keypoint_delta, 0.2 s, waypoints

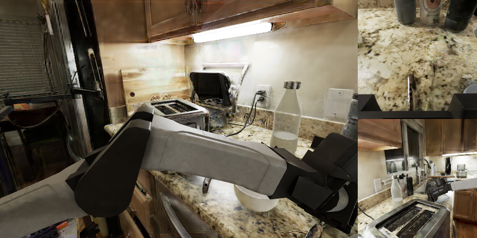R 318 330 303, 71 51 49, 57 0 -82, 35. Camera 341, -1 30 95, 100 3 0

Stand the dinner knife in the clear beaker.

R499501500516500477484500524
